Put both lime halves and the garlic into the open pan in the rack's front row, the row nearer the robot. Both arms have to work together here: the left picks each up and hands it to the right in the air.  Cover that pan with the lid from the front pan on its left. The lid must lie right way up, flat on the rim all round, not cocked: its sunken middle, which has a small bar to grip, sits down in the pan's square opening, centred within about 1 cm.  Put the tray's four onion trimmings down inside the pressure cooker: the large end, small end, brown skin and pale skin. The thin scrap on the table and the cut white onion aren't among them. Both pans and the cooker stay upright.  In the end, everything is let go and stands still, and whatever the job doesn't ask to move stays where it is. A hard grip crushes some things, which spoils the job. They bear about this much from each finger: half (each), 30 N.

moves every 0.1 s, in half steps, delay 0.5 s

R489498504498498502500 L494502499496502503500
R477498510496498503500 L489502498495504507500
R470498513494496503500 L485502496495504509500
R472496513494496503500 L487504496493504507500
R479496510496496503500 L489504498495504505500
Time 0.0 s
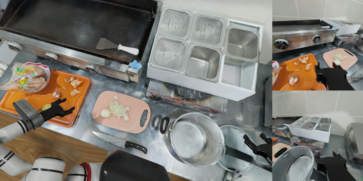C568 R620657261494560580600502507063e598640164 L414687305554558561575499434063e400664223

R477498508 L487504498495504507500
R475498510496498503500 L483506495495504507500
R472498513496496503500 L481504495495504507500e477478498
R472496513 L479504496493504507500e477476496
R472496513496496501500 L479504496493504507500
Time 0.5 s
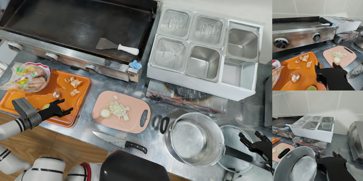C568 R615657263491562578600505508063e600638165 L411687304553563557574499432063e397662224

R474496513 L479504496495504507500
R472496513496496501500 L481506493495504509500
R473498511 L481506495495504509500
R474494513498498502500 L481506495493504507500
R472496513498498502500 L479506496493504507500
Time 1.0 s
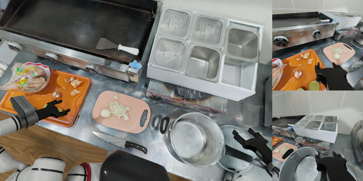C568 R608656266488564576599507510063e601636167 L407689303551569551571500430063e392657225

R472496513498496502500 L479506496495504507500
R471496511 L479508496495504507500e484476499
R472496513496498503500 L479508496493504507500e482474499
R472496513 L477506496493504509500
R474494513498496500500 L479506496495504509500
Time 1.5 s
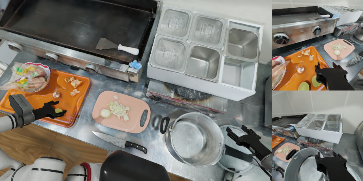C568 R602655269485566574599509512063e603634169 L402690302548575546569501427063e388654226

R473496511 L481506495495504507500
R474496513498498500500 L479504496495504507500
R474496513496496503500 L479504496493504507500
R474496513 L479504494493504507500
R472496513 L479502496495504507500
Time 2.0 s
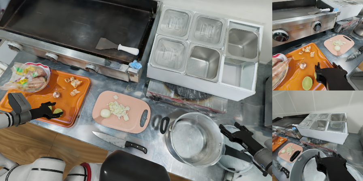C568 R595655272482567572598512513063e605632172 L397692300544580541566502425063e385649227

R472496513498498500500 L477502496495504507500
R474496513496496501500 L477502494493504507500e487474504
R474494513 L477502494493504507500e486474502
R473494511498498502500 L479502496495504507500
R473496511 L483506497495504507500
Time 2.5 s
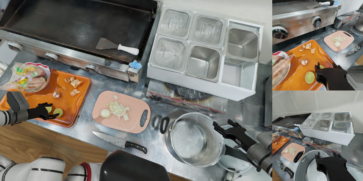C568 R588654275480569570598514515063e608629176 L392693299541584535564502423063e382645229

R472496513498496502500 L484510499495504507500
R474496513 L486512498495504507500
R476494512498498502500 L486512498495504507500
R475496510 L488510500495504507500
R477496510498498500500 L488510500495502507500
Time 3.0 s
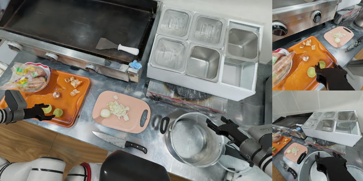C568 R581653277478570568597516516063e610626180 L386695297537588529561501421063e380640231

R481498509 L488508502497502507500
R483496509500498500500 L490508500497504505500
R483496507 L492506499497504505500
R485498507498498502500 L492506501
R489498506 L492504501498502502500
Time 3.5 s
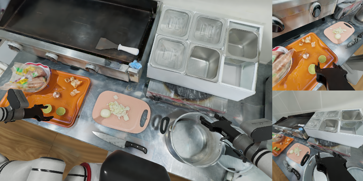C568 R575653280475571566597518517063e611623185 L383698296533591524558500419063e379639233

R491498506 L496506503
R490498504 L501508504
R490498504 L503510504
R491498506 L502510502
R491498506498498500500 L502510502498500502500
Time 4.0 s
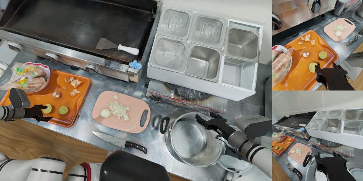C568 R571652282473571565596519519063e612621188 L381700296530593521556500417063e379638235

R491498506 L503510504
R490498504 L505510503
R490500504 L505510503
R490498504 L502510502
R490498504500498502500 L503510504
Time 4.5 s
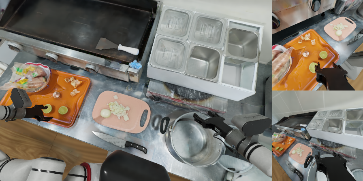C568 R568652283473571565596520519063e612620190 L381701296529594520556500417063e379639236

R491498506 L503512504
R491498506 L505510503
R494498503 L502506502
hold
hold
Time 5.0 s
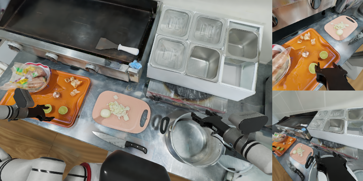C568 R566651284472572564596520519063e612619192 L381704297529594520556500417063e380640236

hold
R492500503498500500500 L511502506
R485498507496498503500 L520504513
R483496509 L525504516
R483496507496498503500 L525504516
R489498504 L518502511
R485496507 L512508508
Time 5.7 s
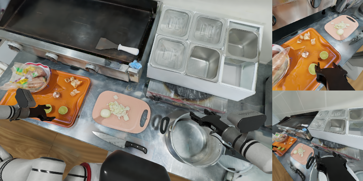C568 R565651284471572564596521520063e613619193 L382705297529594520556500417063e380641236

R477498508496498501500 L510514508
R471496511 L512516508
R472494513498496502500 L512514508
R475496510 L511512506
R475494510498498502500 L509514505
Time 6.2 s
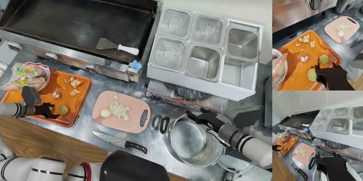C568 R561651286469573561595524520063e613616198 L387706300529594520556500417063e381643238

R473496511496498503500 L507516505
R472494513 L505516503
R472496513498498502500 L505514503
R475496510 L505514503
R475496510498498502500 L505514503
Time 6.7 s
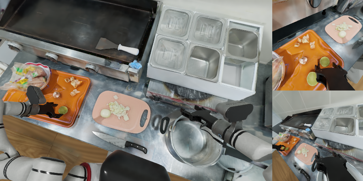C568 R555650288467574559594525522063e612614205 L390710302529594520556500417063e383645239

R473496511498496502500 L505514503
R472496513498496502500 L505516503
R472496513496498503500 L505516503
R475496510 L505514503
R475496510 L505510503
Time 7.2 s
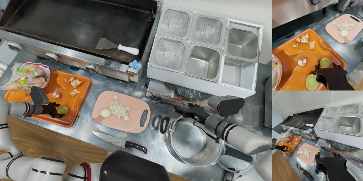C568 R548650291465574557594527522063e611612212 L391713303529594520556500417063e384647239

R473498511498498502500 L505508503
R471496511496496503500 L502508502
R471496511 L502508502
R473496509 L502506502
R475498508498498502500 L502504502500502500494
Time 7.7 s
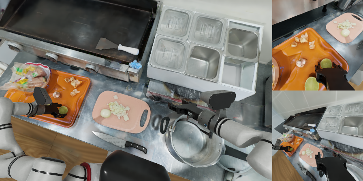C568 R542649294463575555593529523063e608610218 L392717304529594520556500417063e385649239

R473496511 L500502500500502500494
R471496511498498502500 L500500500500500500487
R471496511498496502500 L500500500500500500487
R477498510 L500500500500500500487
R475498510496498503500 L500500500500500500487
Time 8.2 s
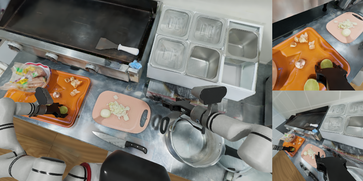C568 R535648297461575553592531524063e605609225 L392719304529594519556500417062e386649239

R473498511 L500500500500500500494
R471498509498496502500 L500500500500500500494
R471498509498496502500 L500502500500500500494
R475498510 L500502500500500500504
R473496509498498502500
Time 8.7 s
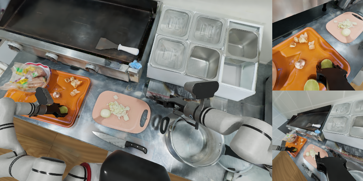C568 R529647299458575551591533525063e602608231 L393719304529594519555500417051e386650240

R471496511496498503500
R471496511
R471498509498496502500
R475498508
R475498510496498503500
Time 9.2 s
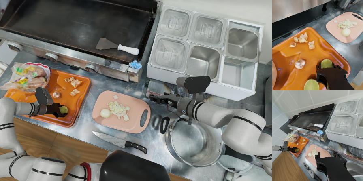C568 R523646302456575549590536526063e598608236 L393719304529594519556500417051e386650240

R471496511
R471498509496498503500
R471498509
R475500508498498500500
R473498507498496500500 L500496500
